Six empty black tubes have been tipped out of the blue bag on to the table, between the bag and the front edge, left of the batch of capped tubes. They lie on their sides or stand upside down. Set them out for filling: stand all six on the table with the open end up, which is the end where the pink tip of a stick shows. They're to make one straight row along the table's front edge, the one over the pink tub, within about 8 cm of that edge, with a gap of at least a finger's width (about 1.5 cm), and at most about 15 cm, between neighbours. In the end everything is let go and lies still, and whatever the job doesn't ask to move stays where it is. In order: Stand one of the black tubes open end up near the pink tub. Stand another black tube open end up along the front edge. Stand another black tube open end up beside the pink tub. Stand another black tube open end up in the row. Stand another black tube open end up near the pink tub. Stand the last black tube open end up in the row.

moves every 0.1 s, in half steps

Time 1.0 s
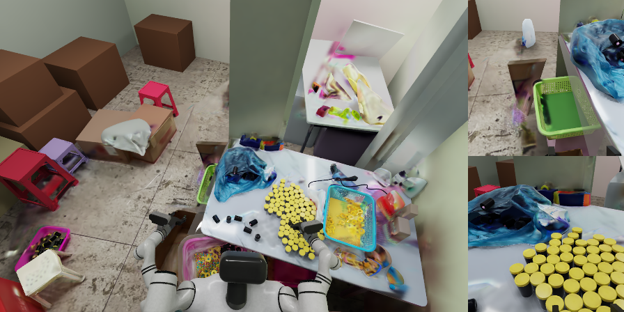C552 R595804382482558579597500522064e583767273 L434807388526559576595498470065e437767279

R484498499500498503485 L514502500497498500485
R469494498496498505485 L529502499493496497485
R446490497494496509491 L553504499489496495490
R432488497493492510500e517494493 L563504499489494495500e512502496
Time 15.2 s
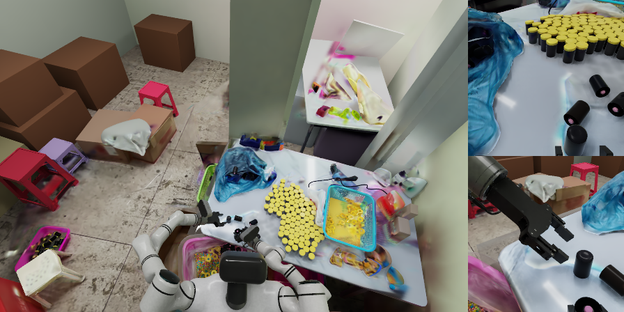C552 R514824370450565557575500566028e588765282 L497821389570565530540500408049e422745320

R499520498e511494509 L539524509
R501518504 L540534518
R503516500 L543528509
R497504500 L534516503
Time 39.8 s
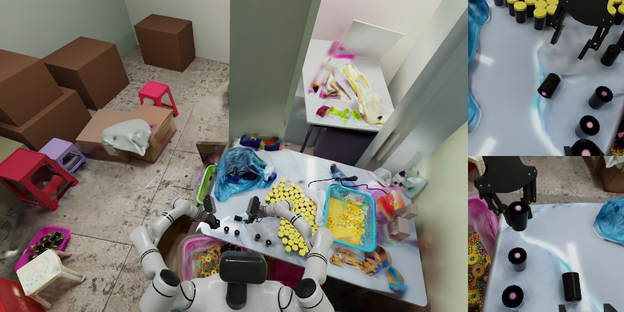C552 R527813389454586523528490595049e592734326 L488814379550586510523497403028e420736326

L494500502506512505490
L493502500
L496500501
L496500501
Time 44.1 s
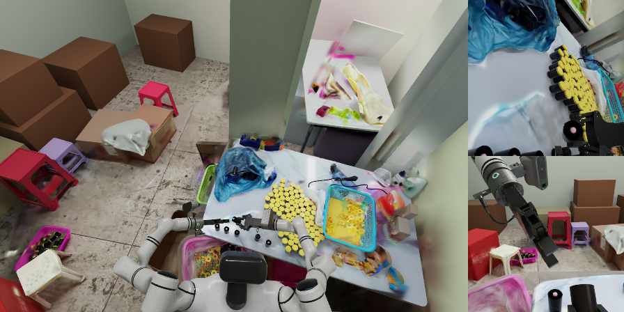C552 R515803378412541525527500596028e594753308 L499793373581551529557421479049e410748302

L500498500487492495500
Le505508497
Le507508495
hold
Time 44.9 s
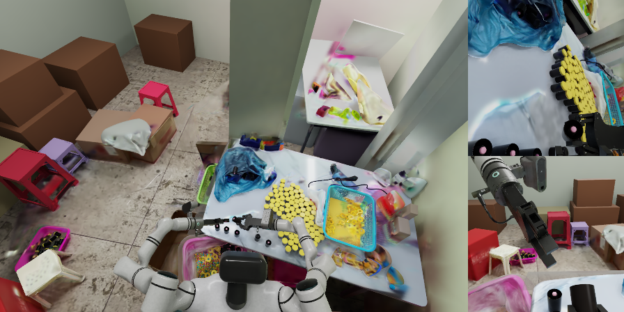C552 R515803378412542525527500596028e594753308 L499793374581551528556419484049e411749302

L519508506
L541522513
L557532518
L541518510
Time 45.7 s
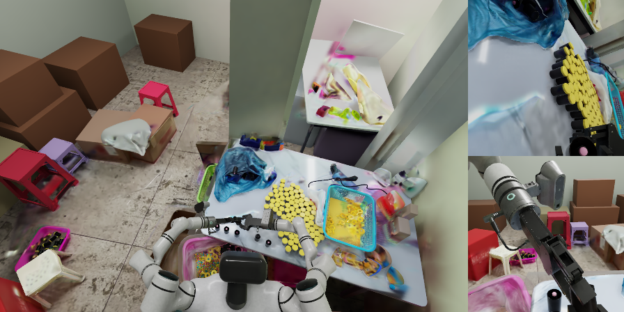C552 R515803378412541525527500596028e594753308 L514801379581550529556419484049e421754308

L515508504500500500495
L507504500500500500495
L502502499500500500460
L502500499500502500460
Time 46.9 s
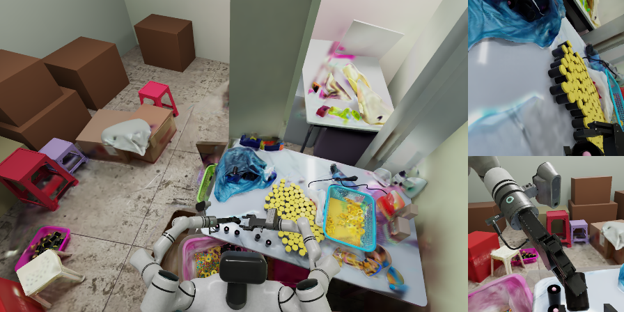C552 R521801377413542524529506595049e598751307 L514801378581552528558421479029e421753310

R552472490486502498500 L504506495511508512490
R544468493482502498500 L513512491516512516490
R544460493473506500500 L524522483522520521490
R528470497471510504500 L529524479523524523490
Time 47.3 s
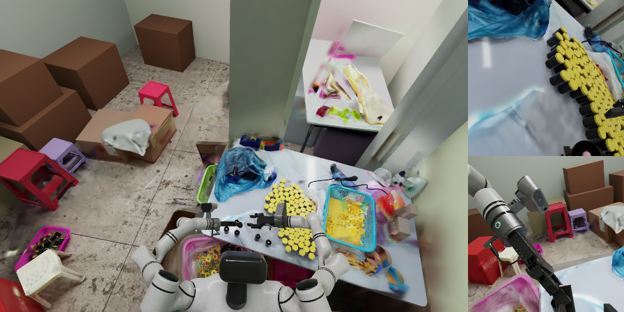C552 R531794376414546521534522592049e605746307 L518804374577559525564432463029e422752312

R510488497469514505500 L528520485523524523490
R501498494445528512500 L527516486523524523490
R502498499422542519500 L525514487523524523490
R502500499414546520500 L522514489522526521490e523496523
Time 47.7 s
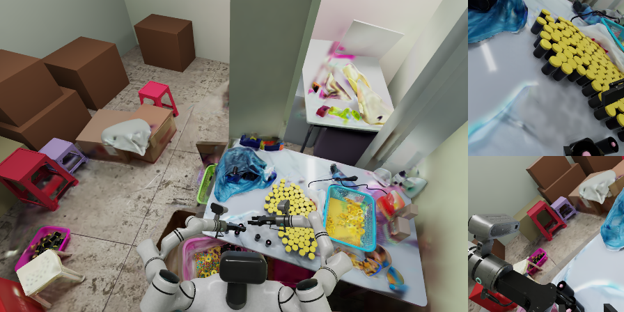C552 R532794375414547520548564559049e606744308 L523808371571567522565451442029e426750318

R500498500414546520500 L519514489521526522490e526494523
R498498501426540516500 L517512490520526520490
R500498500436534514500e498502501 L519508492520530520490
R499498498463520510500e496506498 L515508494518528519490
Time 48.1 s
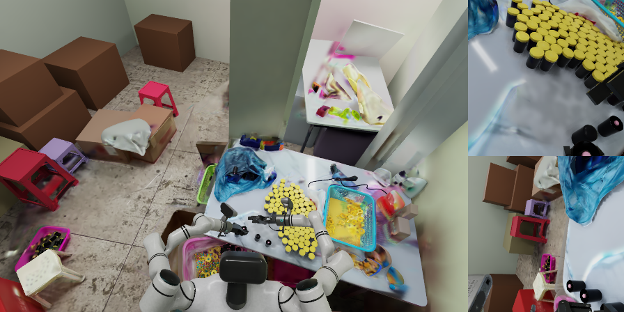C552 R532793376414547520549587504049e607743308 L527811368564574518557469424029e431747323

R497502495485506503500 L514508495518528519490
R497502495494502502500 L511510495517530520490
L509506496518530519490
L508502497510518510490
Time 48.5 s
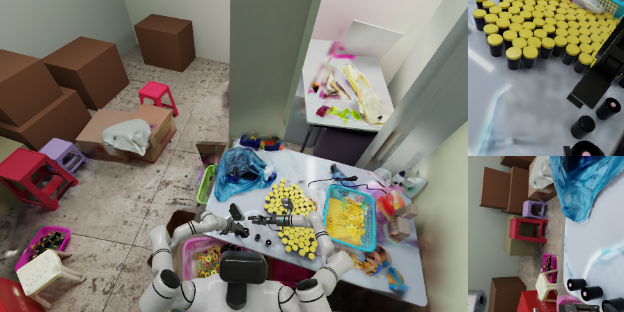C552 R532794376414547520548588499049e607743308 L529812367558581514543485411029e436743329

L506504498510518510490
L506506498513526515490
L509504496514528517490
L509502499510526515490
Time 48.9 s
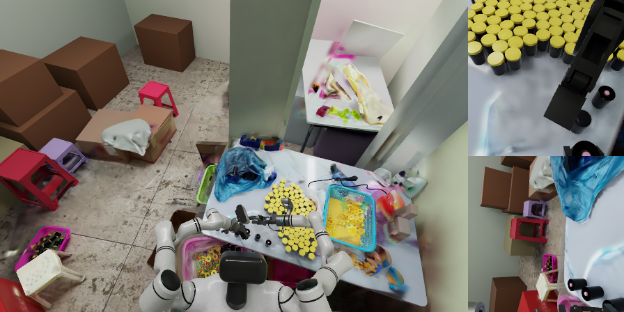C552 R531794375414547520548588499049e607743308 L530814366551585511526497404029e440739333

L506502501507518510490
L504500502503508505490
hold
hold
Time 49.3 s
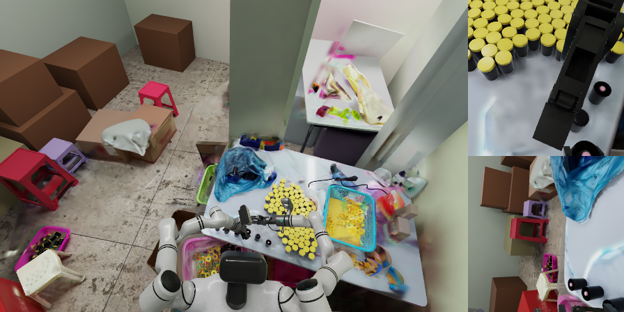C552 R531794375414547520548588499049e607743308 L530814366549587510520500402029e443738334

hold
hold
L500516500
L500532500
L499552498
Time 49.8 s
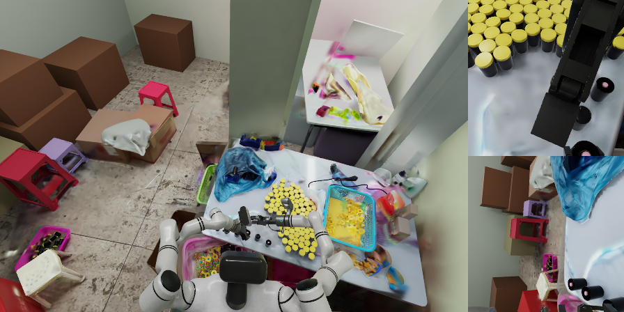C552 R531794375414547520548588499049e607743308 L530818366549587510520500402029e444740333

L500564500
L500552497
L503532498
L504514499
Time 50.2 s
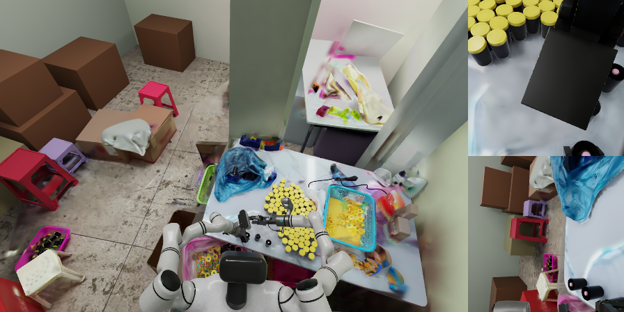C552 R531794375414547520548588499049e607743308 L530827366549587510520500402029e446743331

L502506499
L500500500502500499514
L500500500502500499512
L496492501500500500520
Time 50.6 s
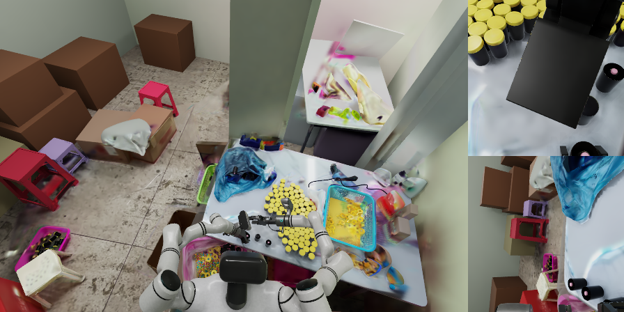C552 R531794375414547520548588499049e607743308 L531828365549587510520500402040e445744330

L492486503500500500512
L490464500503500490507
L486446498503500483500
L486454498506498474500
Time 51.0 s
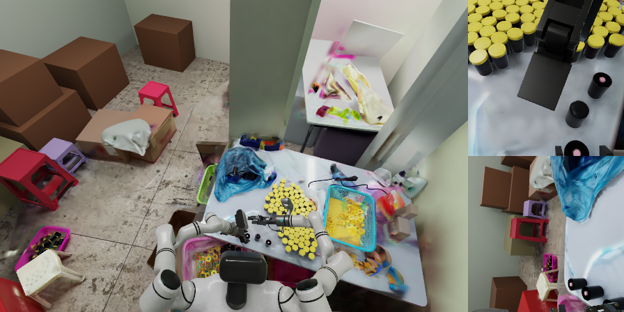C552 R531794375414547520548588499049e607743308 L530820364557582511519500402049e438744329

L497464495507498465500
L503478490506496467500
L508482494504496468500
L505490494502498479500
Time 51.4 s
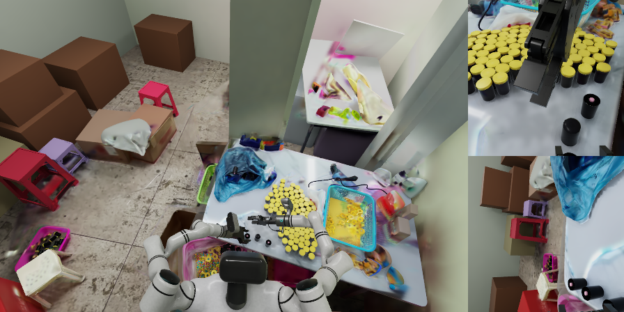C552 R531794375414547520548588499049e607743308 L531815362573567514518501402049e429750320

L503496498499496488500
L503496500
hold
hold
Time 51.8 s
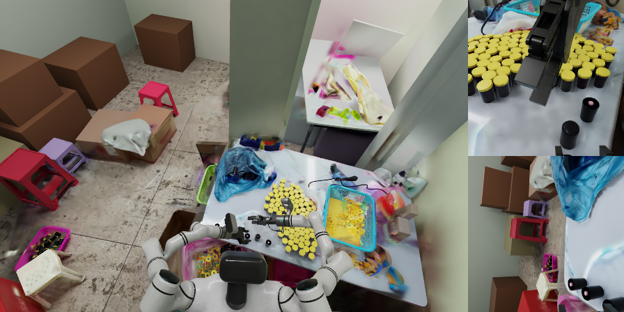C552 R531794375414547520548588499049e607743308 L531815362575564515519500402049e429751318

hold
L510506503
L518512504
L538526505
L553538509
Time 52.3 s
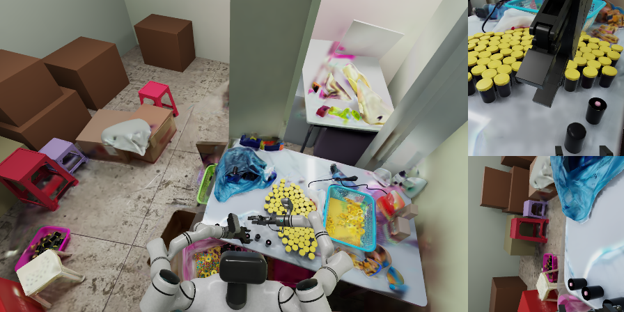C552 R531794375414547520548588499049e607743308 L535820364575564516520501402049e434753318

L540524501
L540520501
L543532509
L541526503
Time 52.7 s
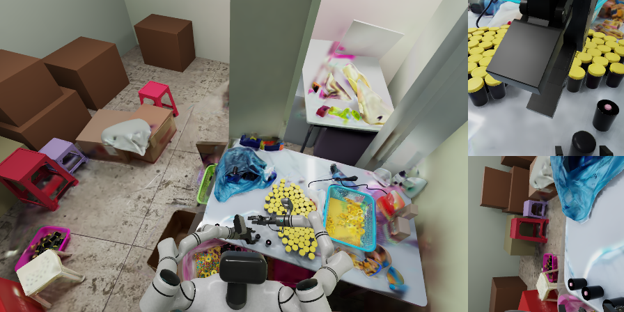C552 R531794375414547520548588499049e607743308 L543826365575564516520501402049e443755319

L532514500
L516506501499498498495
L509500499499498498495e503492510
L503500498500500500460e497488512
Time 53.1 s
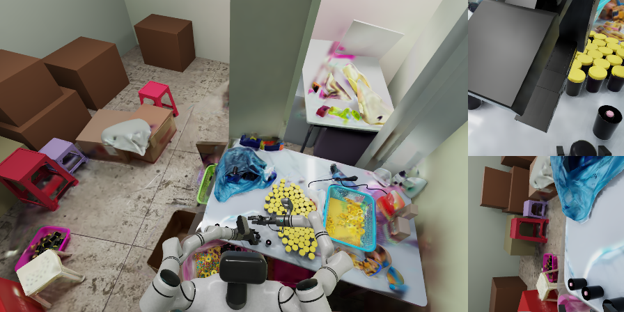C552 R531794375414547520548588499049e607743308 L546827365575564516521499402039e447755320

L500498503501500502460
L498486504503502500467
L498476501503502500472
L480454510510506500472
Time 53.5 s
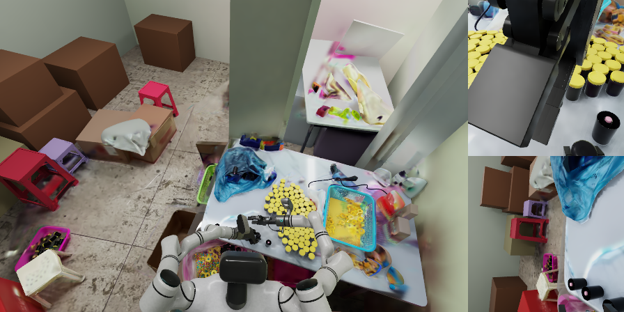C552 R531794375414547520548588499049e607743308 L546823365576563516519501402029e443753322

L464438516520512500472
L433434531526514501490
L414438532531518502490
L406436540532516500490
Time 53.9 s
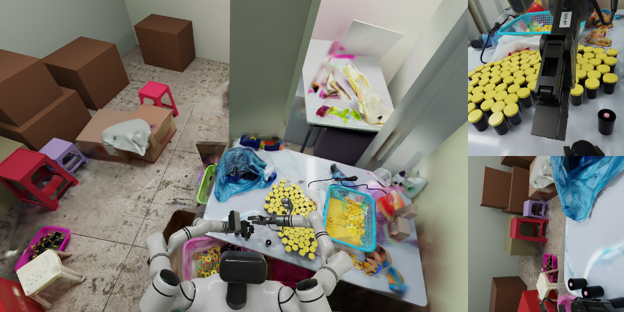C552 R531794375414547520548588499049e607743308 L534808371578559519506523403029e430748322

L405438536532516500490
L413444533530516501490
L419450528530516501490
L447474518530516501490
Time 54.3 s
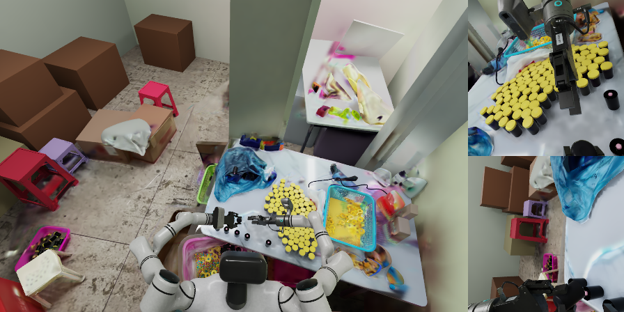C552 R531794375414547520548588499049e607743308 L517797378581554523493547412029e419745318

L471498508531514502490
L492514499530514501490
L500518497532516500490
L504520495530514501490
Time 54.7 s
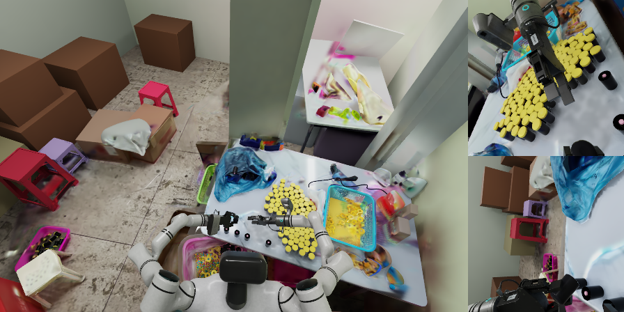C552 R531794375414547520548588499049e607743308 L514799379583549526482568429029e419749313

L505516494529512499490
L505510497516508498490
L505510497517508500490
L504508499531512502490
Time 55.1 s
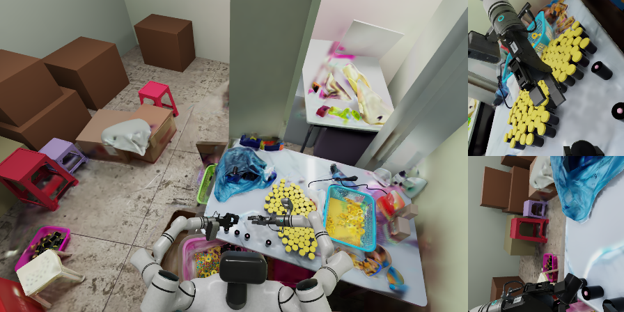C552 R531794375414547520548588499049e607743308 L515801379585545529476580446029e422754309

L504512495530510501490
L505510497527510500490
L505508497527512503490
L505504497527512507490
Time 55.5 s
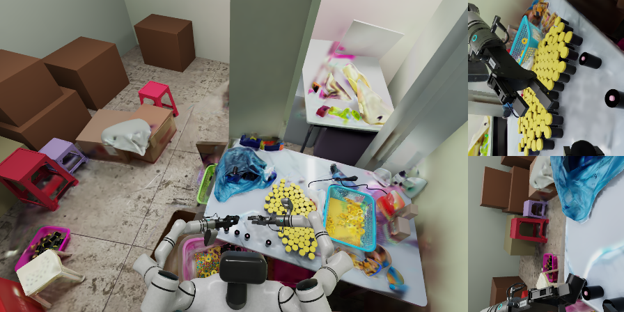C552 R531794375414547520548588499049e607743308 L514803379586541531469590468029e425757306

L505500497549524517490
L504500499572534525490
L504500499581538528490e517512493
L505502497585542530490
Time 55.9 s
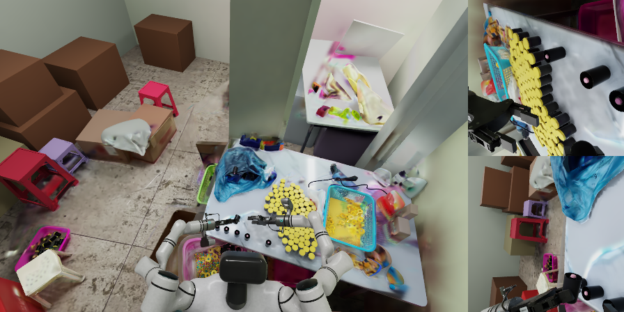C552 R531794375414547520548588499049e607743308 L515803379586540531451582530029e427759304

L504502495587542532490
L503500498587540532490
L504498499573536526490
L505498497561530523490
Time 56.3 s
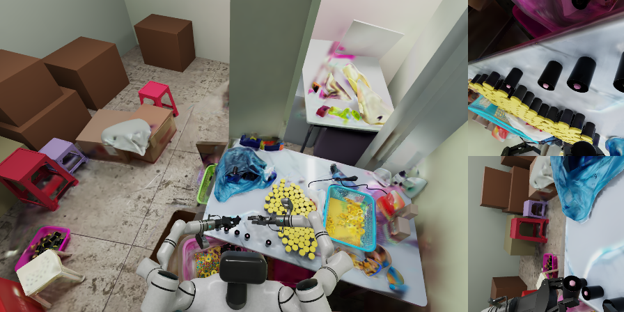C552 R531794375414547520548588499049e607743308 L514804379586541531454535581029e428760304

L506498498537518513490
L504498499514508502490
hold
L506498498
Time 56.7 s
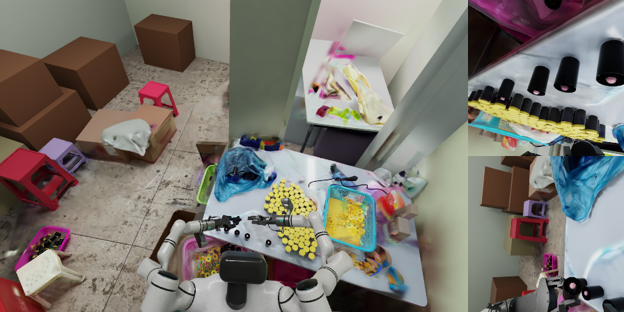C552 R531794375414547520548588499049e607743308 L514804379586540531458523588029e429760304

L506498498
L504498499
L503500498
hold
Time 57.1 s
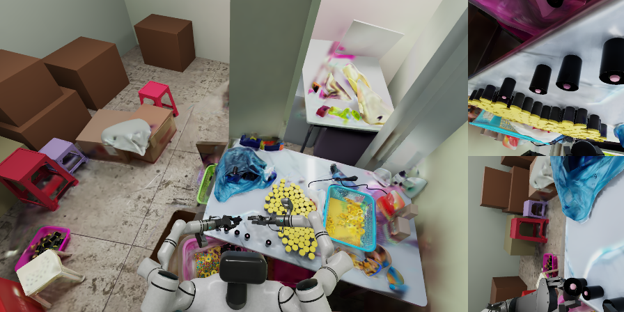C552 R531794375414547520548588499049e607743308 L515803378587540530458524588029e429760304

hold
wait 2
R491504501
R481510504
R460522509
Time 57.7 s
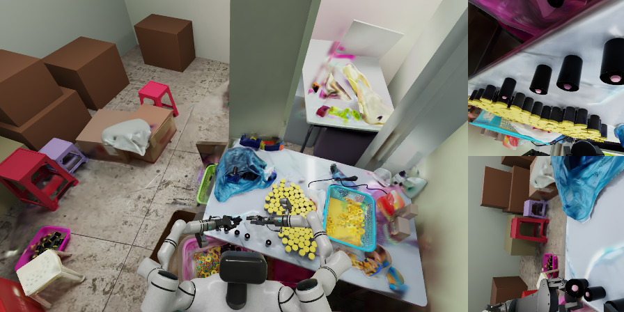C552 R529795376414547520547588499049e605744309 L515803378587540530458524588029e429760304

R443530514499498498500
R457520509
R460518509
R455528513
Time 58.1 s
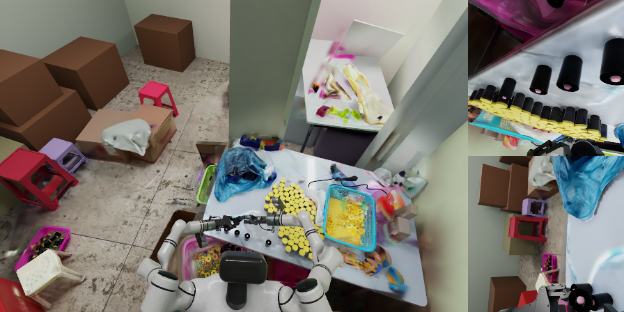C552 R520800378414547519548588499049e599746312 L515803378587540530458524588029e429760304

R456522507
R469514505
R485508503502500499494
R496506501502500499494
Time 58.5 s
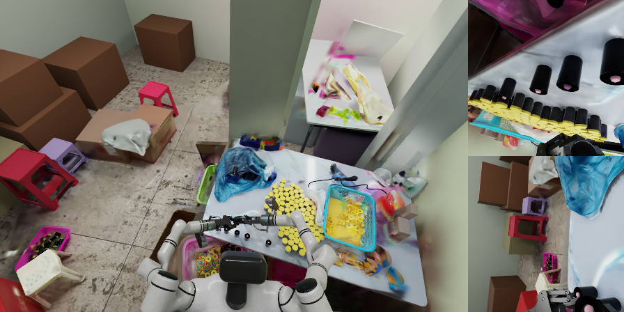C552 R514802379414547519548588500046e595747314 L515803378587540530458524588029e429760304

R500502500500500500460 Le490494503
R501502502500500500460 Le490494503
R500500500500500500468
R500500500500500500472
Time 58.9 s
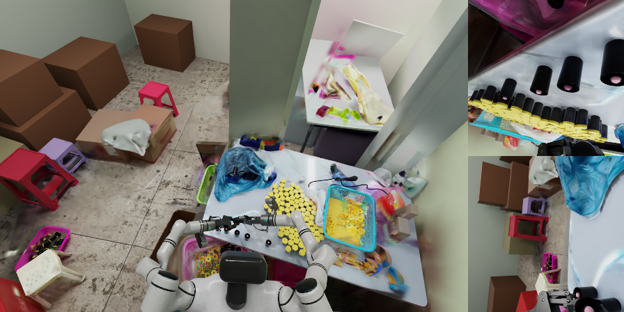C552 R514803379414547519548588500029e595747314 L515804378587540530458524588029e428759304

R501500502500500500472 L501498502501498502522
R501500502500500500472 L501498502501498502522
R510498503 L487496495500500500519
R520494508503498498490 L475498486498502501505
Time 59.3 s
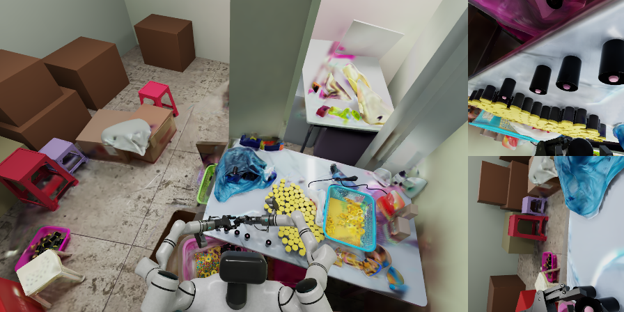C552 R515803379414547519548588500029e595747314 L513803378586540531458524588049e426759303

R537496500513494493490 L459492480
R547502491519490489490 L450486474
R553516477522486487490 L455488475500498500515
R550522470527482483490 L467488477500498500515
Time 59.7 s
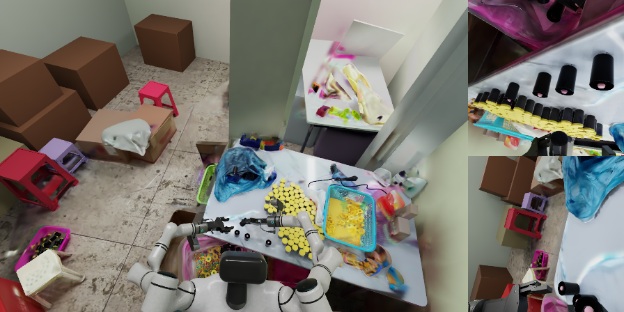C552 R524804376416551518554582518029e600746311 L505801373586540531458523588058e421758298

R543522467527482483490 L478488479499500498509
R541522471527482483490 L479490481
R536520474527480483490 L483490483
R533518477527480483490 L484490484
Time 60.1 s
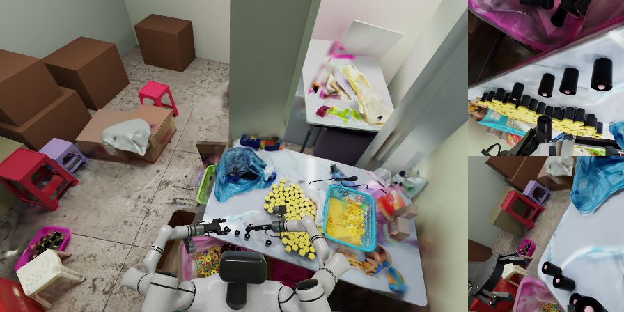C552 R531808370420558517559569543029e606746306 L501799370587540530458524588063e418757294

R529516479527480483490 L485490486
R529516482527478483490 L486492488
R526514484527478483490 L487492489
R523512484526478484490e508504484 L490492490
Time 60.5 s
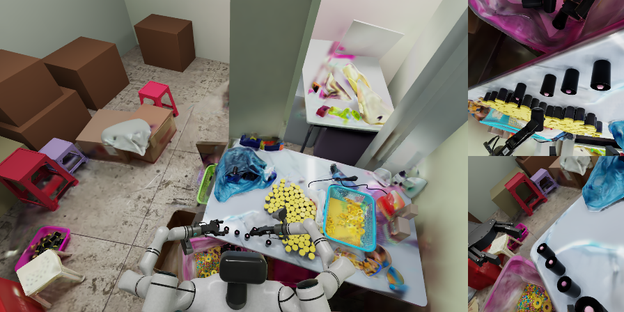C552 R536810366425563517557550565029e609745302 L498797368586540531458524588063e415756292

R521512485526476484490e505502487 L492494489
R516510488526476484490 L493496490
R515508490523476484490 L494496492
R516508491523476484490 L495494493
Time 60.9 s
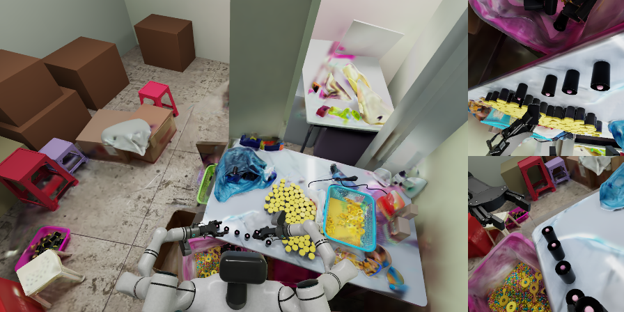C552 R539812363429569515547530583029e610745301 L497796366586540531458524588063e414756290

R511504495515486490490 L498496497
R509504496513486491490 L500498497
R511508495521478488490
R507504495513484491490
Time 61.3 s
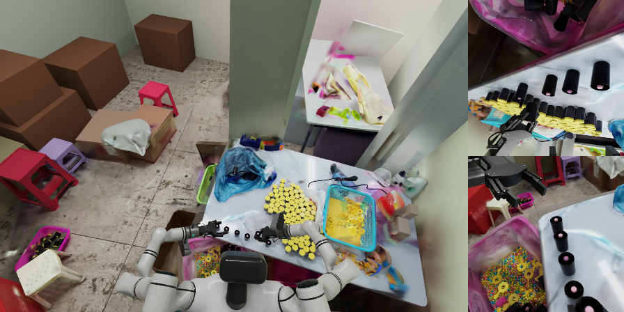C552 R541813362433572515538517591029e611744300 L496796366586540531458524588063e414756290

R507504495513484491490
R509504496520476486490
R509504496518478487490
R508504497515482490490
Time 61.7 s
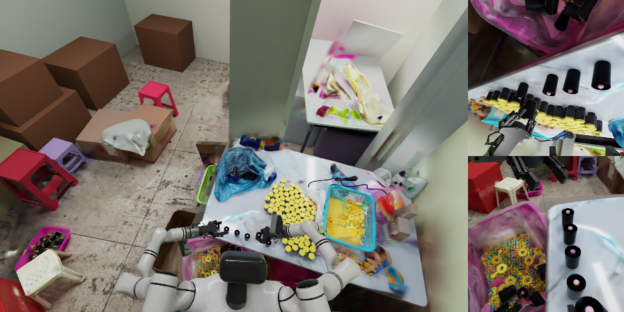C552 R542814361436576514524503597029e612743301 L496796366586540531458524588063e414756290

R504504499508490494490
hold
hold
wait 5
R500514500
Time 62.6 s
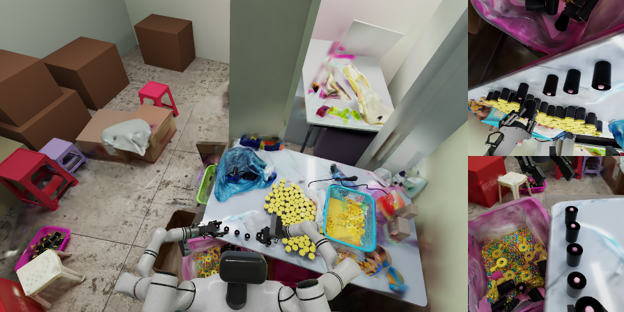C552 R543814361437577514522500598029e612743301 L496796366586540531458524588063e414756290

R500530500
R496552498
R494564499
R495550496
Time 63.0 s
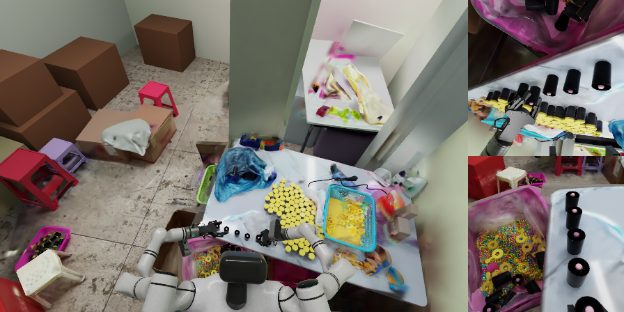C552 R543825361438577514521500598029e608747301 L496796366586540531458524588063e414756290

R493530497
R496514501
R494506499
R496500501501500502514
